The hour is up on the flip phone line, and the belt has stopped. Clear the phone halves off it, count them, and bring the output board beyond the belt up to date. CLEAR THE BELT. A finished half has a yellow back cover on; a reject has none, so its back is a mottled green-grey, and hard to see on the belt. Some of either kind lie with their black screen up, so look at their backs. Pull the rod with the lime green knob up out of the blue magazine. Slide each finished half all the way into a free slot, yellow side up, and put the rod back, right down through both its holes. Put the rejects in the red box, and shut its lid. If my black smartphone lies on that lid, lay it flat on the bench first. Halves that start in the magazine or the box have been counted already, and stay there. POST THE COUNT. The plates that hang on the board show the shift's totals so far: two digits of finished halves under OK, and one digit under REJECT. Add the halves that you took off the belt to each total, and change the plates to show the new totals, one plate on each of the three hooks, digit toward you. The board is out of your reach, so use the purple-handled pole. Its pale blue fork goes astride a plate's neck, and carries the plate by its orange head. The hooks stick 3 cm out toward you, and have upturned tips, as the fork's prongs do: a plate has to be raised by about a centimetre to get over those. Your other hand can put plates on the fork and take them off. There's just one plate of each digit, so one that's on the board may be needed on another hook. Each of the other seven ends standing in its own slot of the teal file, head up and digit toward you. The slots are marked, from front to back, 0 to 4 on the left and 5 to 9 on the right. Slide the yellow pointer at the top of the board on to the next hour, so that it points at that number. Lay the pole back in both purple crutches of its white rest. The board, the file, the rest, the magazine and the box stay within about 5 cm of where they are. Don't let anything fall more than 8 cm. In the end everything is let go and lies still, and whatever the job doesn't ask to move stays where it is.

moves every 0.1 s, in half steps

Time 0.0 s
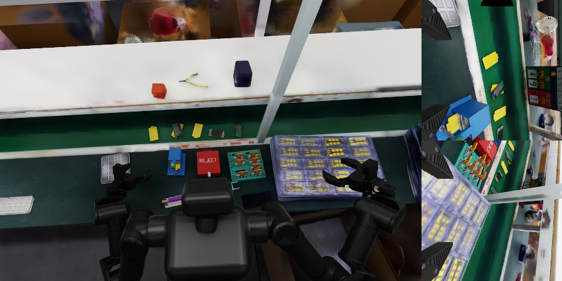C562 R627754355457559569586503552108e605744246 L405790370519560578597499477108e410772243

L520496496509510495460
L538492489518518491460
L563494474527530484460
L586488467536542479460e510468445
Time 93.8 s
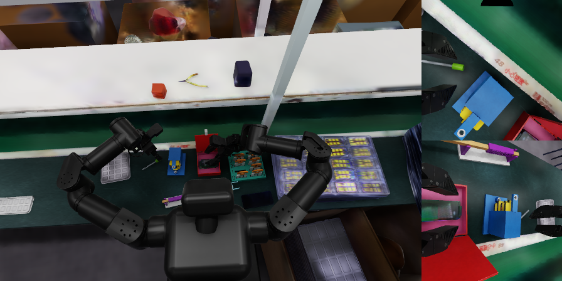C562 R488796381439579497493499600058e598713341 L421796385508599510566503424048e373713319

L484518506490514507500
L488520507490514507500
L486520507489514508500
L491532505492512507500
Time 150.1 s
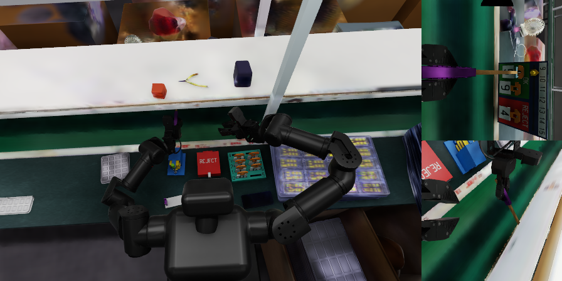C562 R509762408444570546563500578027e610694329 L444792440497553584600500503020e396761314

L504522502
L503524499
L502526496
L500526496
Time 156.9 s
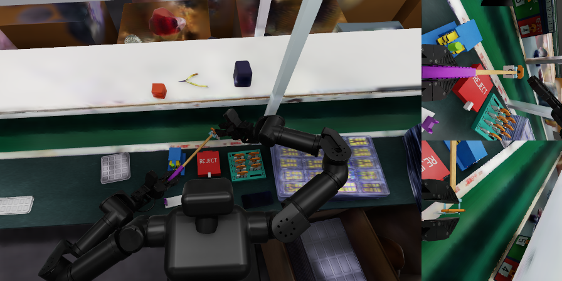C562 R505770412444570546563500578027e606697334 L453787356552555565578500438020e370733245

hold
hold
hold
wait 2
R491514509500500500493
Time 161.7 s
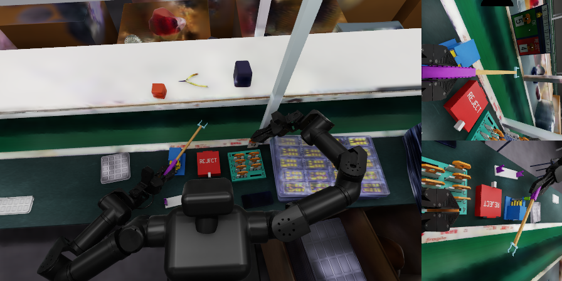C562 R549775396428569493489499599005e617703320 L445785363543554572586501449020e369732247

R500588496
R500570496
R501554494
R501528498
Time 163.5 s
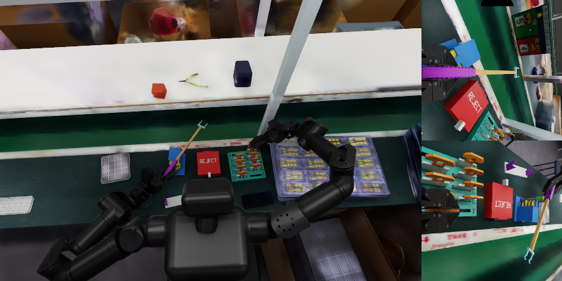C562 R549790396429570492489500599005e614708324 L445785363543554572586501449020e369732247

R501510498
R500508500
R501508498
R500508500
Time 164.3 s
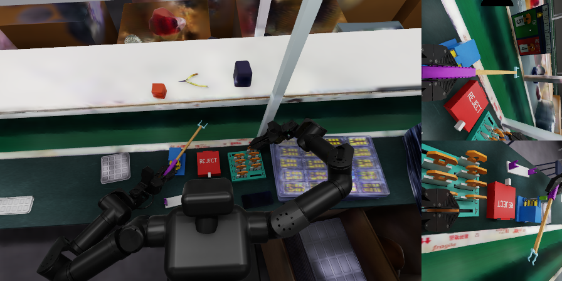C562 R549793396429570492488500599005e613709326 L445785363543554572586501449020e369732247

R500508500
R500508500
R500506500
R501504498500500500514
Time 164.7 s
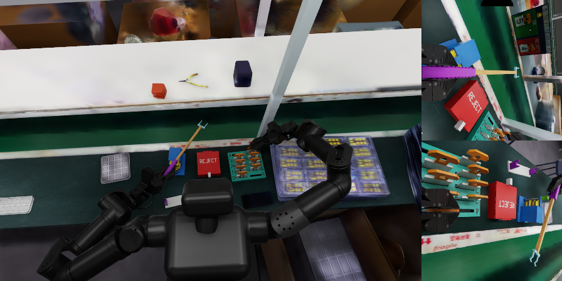C562 R549794396429570492488500599005e613709326 L445785363543554572586501449020e369732247

R500502500500500500510
R500500500500500500507
hold
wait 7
R500480500
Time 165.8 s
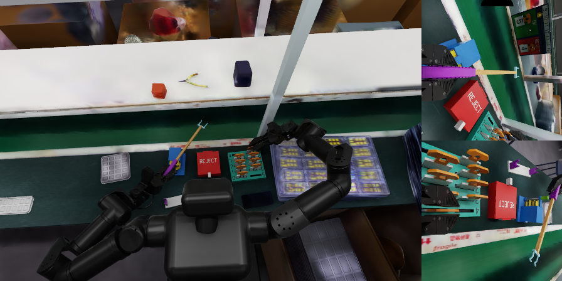C562 R549794395429570492488500599013e613709326 L445785363543554572586501449020e369732247

R500460500
R499444497
R495436496
R473456468502502501517
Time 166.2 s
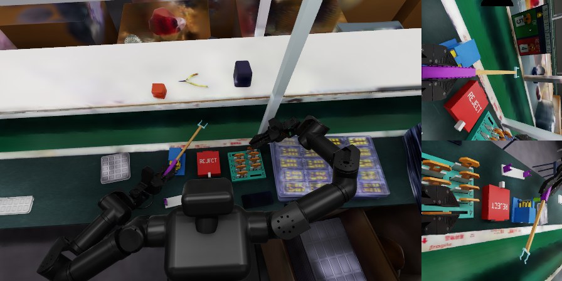C562 R548785394429570491488501599013e616706322 L445785363543554572586501449020e369732247

R452478438502500501517
R445492424501498503512
R449496430501500503505
R465498448
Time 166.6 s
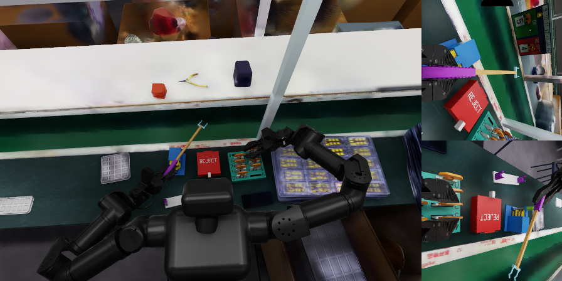C562 R538783381429570493489500599028e621706312 L445785363543554572586501449020e369732247

R475496464
R489498486
R497498496
hold
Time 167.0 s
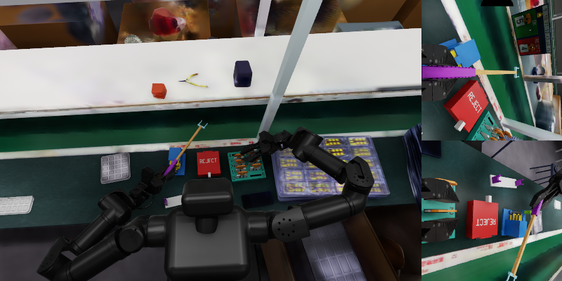C562 R535783377428569492489500599029e622706310 L445785363543554572586501449020e369732247

hold
R493512501500500500485
R482524500500500500485
R478532494498498499488
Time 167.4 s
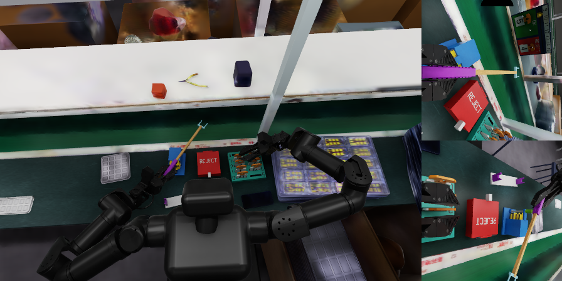C562 R533785377428569493489499599017e621706312 L445785363543554572586501449020e369732247

R481532493498498499495
R488534497
R497534496
R501532498
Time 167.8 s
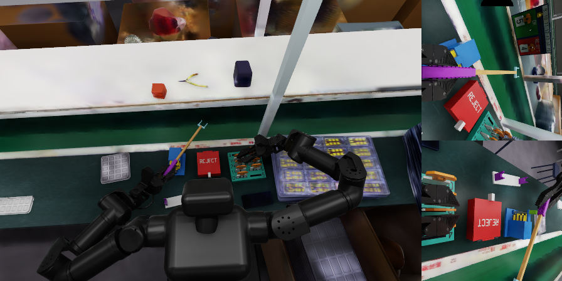C562 R531791377428569492489500599015e620707315 L445785363543554572586501449020e369732247

R501530498
R499518497
R501508498
R500502500500500500485
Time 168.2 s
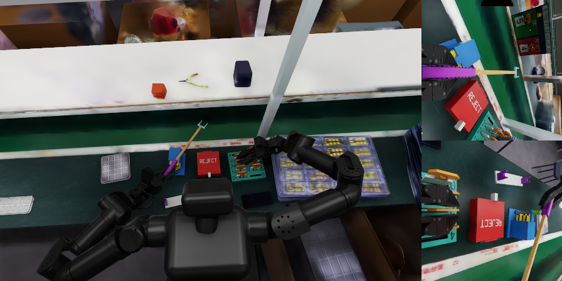C562 R531794377428569492489500599012e619707316 L445785363543554572586501449020e369732247

R500502500500500500485
R498502499500500500492
hold
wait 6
R500486500
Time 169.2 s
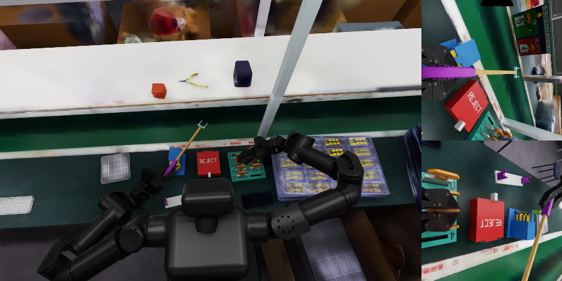C562 R531794376429569492489500599005e619707316 L445785363543554572586501449020e369732247

R500470500
R499450502
R499442502
R498414504
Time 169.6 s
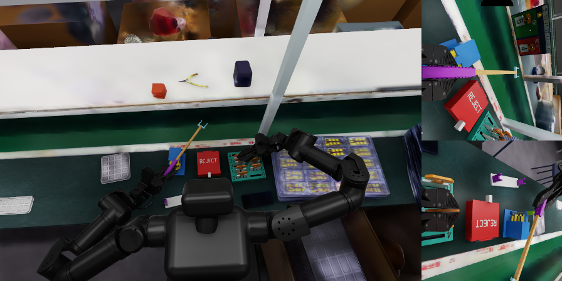C562 R531785376429570491489501599005e621706313 L445785363543554572586501449020e369732247

R498388504
R487372518504506502496
R479372530504514502496
R449414562504532500496 L481496489
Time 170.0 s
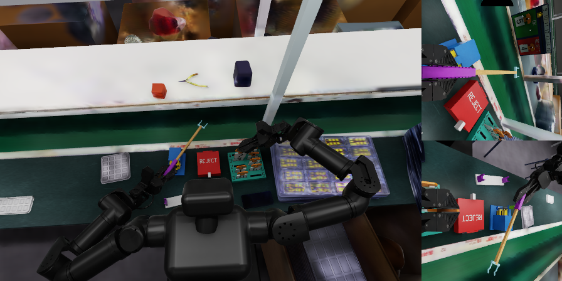C562 R529765378428570494494502600005e622702309 L445785363543554572586501449020e369732247

R424458592504550500496 L463492480501504498490
R415498588501550498496 L441486461500508500490e532466422
R416516589501548498496 L422486446500510500490e544456410
R424544582500546500496 L480504444499510502490
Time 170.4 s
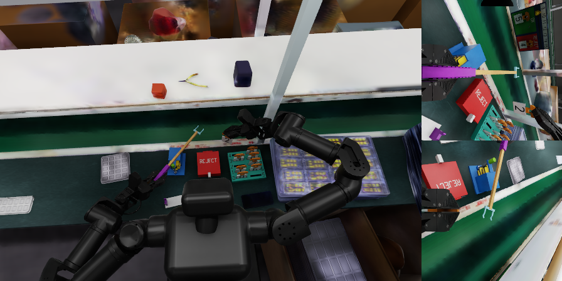C562 R512762402433569528538499593005e614696324 L435783354549553569582500442020e375726232

R428562574498542499496 L544522452499510502490
R441566556496534500496 L576516465499512497490
R448554549498528499496 L562514480499506497490
R467538533500520500496 L543506502
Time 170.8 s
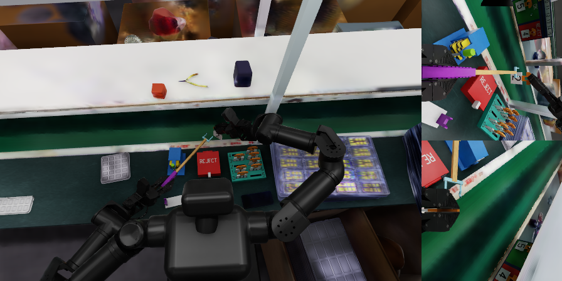C562 R502773414442570543559499581005e603697337 L445787348552554567579501438020e375725232

R474524519499512502496 L530500516
R489512510499506502496 L514496513
R495502502 L505498503
hold
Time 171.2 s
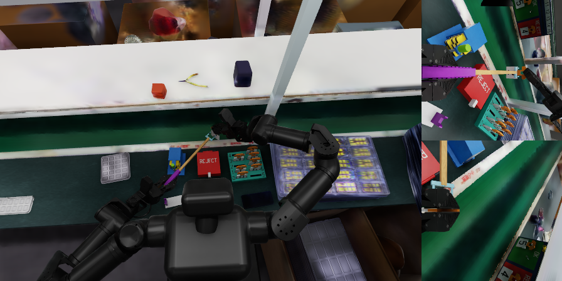C562 R499776416444569545563500578005e600699340 L449787350553553566578500438020e373727237

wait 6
L506496507
L511494514497500501490
L516494518
R502498501 L517494521
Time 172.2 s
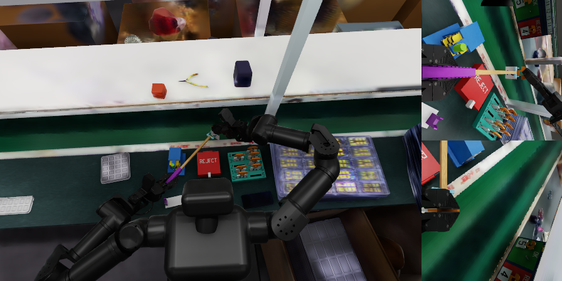C562 R499776416444569545563500578005e600699340 L451786353552554566578500438020e371729241

L516498518
L514502518
R500508500 L508502511
R500516500
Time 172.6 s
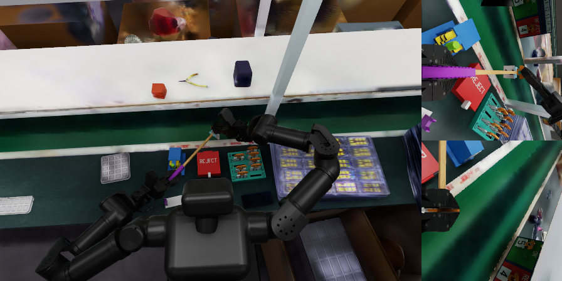C562 R499776417444569546563500578005e600699340 L453785356552554566578500438020e368730247

R501516498501500498518
R500510496499500497518 Le495490506
R497504496498500499514 Le495490506
R499504497500500500506
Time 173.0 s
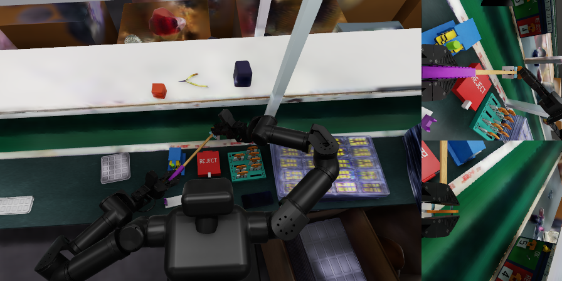C562 R499777417444569546563499578020e600700340 L454786355552554565578499438020e368729247

hold
hold
hold
hold
hold
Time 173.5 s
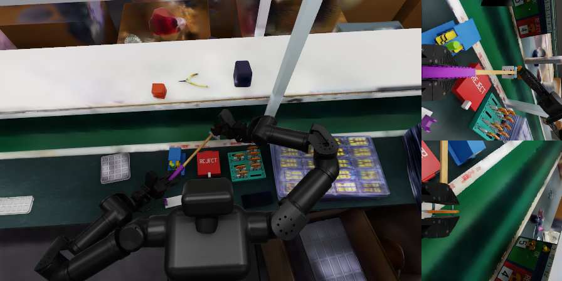C562 R499778417444569546563499578021e600700340 L453786356552554566578500438020e368729247

hold
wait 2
R513480491500500500507
R525460479500500500507
R538434471500500500505
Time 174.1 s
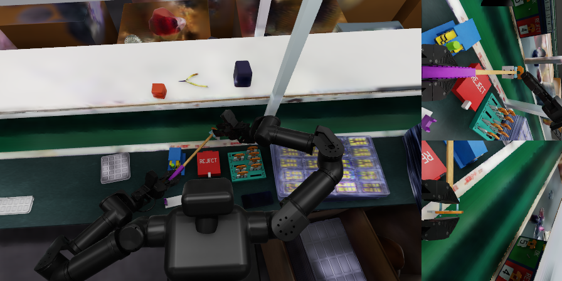C562 R503774413445570545563500578026e604698337 L453786356552554566578500438020e368729247

R545420466
R535432477 L506480492500494500490
R523452484 L509458485500486500490
R509476491 L522458528503474499490
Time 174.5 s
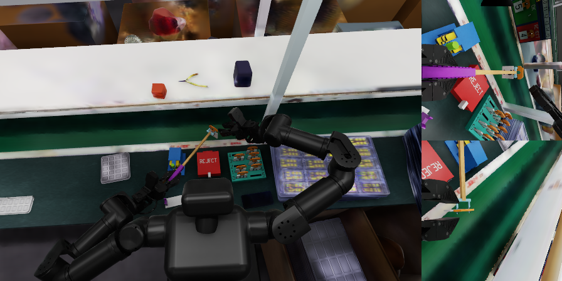C562 R509763408445570545563499578027e610695329 L454782354549555568582499442020e369729245

R501488498 L525474578503466499490
R498496499 L525498607502472501490e464516691
L520516622502474501490e524600637
L512528645501468503490e580664608
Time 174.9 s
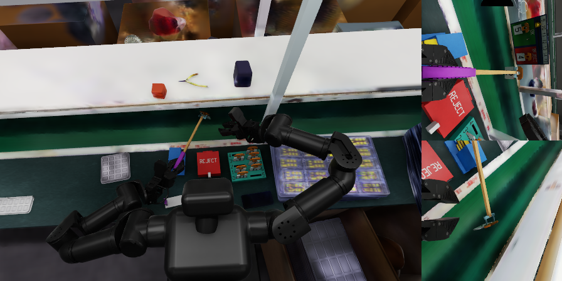C562 R509762408444570546563499578027e610695328 L455782374529555578594500465020e368740272

L526524662502468501490e618682617
L543514668504470500490e632654628
L538506650505474498490
L520516631503474499490
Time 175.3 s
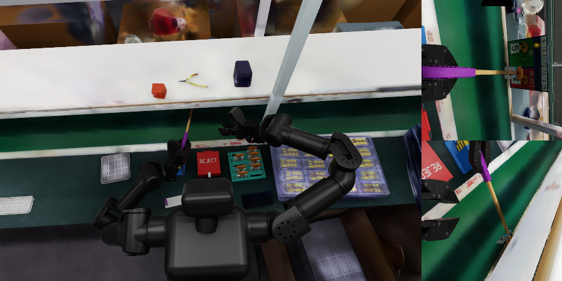C562 R509762408444569546563499578027e610694328 L460787405510554584599500488020e391767292

L517522625500474500490
L515518604500478500490e593526570
L513514586500484500490e580516555
L510510564500490500490
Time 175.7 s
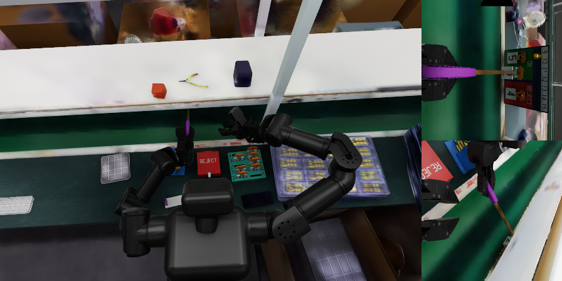C562 R509762408444569546563499578027e610694328 L462791425498554584600500503020e408772306

L503502554
L504498544
L502496538
L503496521
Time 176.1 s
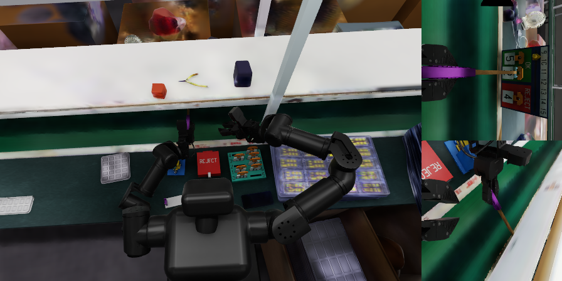C562 R509762408444569546563499578027e610694328 L462791434496554584600500504020e412771311

L504496506
L506498501
L506498501
L506498501
L506496501
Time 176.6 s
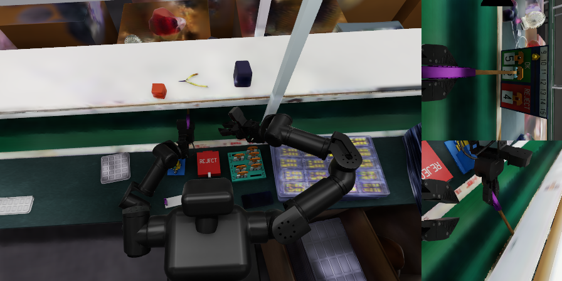C562 R509762408444569546563499578027e610694328 L462791434497553584600500504020e412771312

L504496500
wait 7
L497502507
L494504513
L492504516
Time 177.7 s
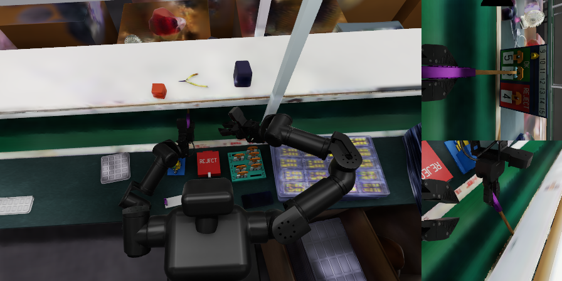C562 R509762408444569546563499578027e610694328 L462791436497553585600500503020e412770313

L494502517
L497500521
L496502522
L498508514
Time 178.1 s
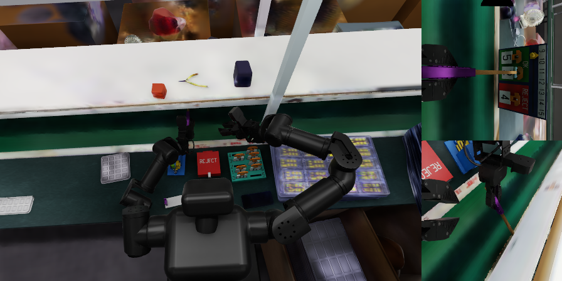C562 R509762408444569546563499578027e610694328 L461791439497553585600500503020e413769315

L497516507
L499522502
L501526498
L504526497
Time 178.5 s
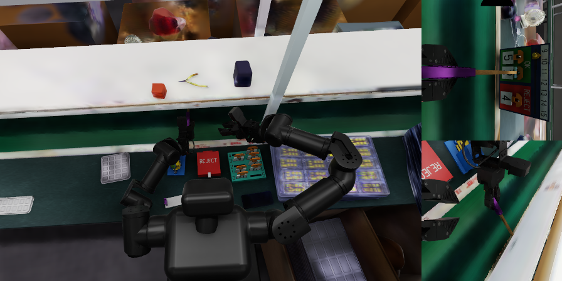C562 R509762408444569546563499578027e610694328 L461794440497553585600500504020e413770315

L505524498
L503516499
L499510497
L499506497
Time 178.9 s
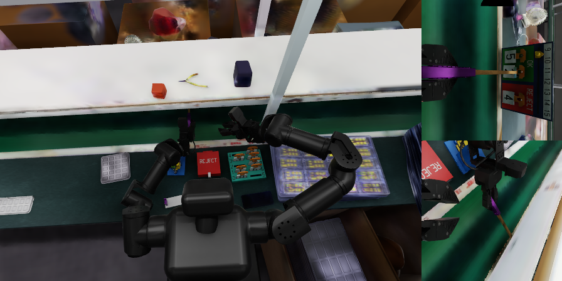C562 R509762408444569546563499578027e610694328 L462797440497553585600500504020e414770314

L498506499
L498504499
L498504499
L498504499
L498504499
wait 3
L500500487
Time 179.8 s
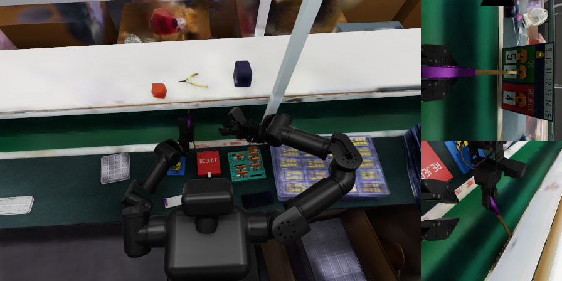C562 R509762408444569546563499578027e610694328 L462797440497553585600500504020e414770314

L500500476
L501500465
L499498460
L482488458504500500490
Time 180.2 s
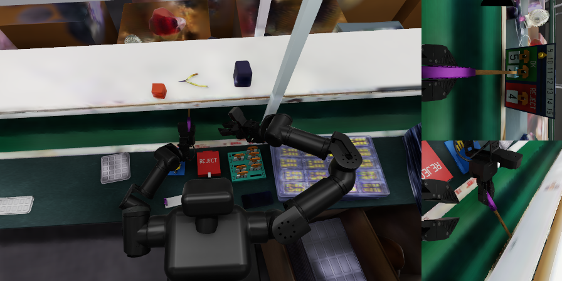C562 R509762408444569546563499578027e610694328 L462797434497553585600500503020e412772310

L463478461509500500490
L433464478515498500490
L419456493522500501490
L430462509517500501490
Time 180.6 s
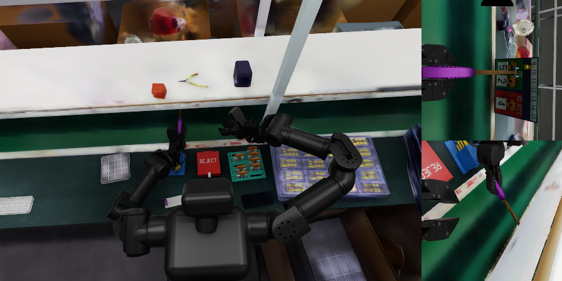C562 R509762408444569546563499578027e610694328 L449790429497543590600500503020e401771300

L451476515511500501490
L477486525506500501490e504502502
L486496531e517504515
L498498519
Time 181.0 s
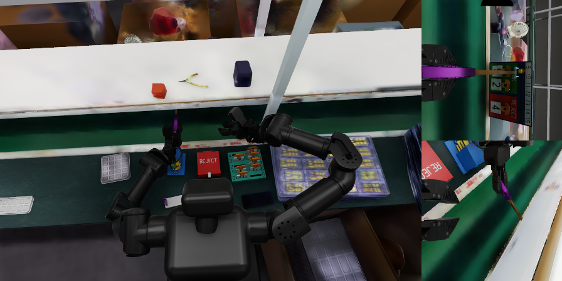C562 R509762408444569546563499578027e610694328 L445788433497540592600500503020e400771300

L494494508
L498496504
L499496502
L499496502
L499496502
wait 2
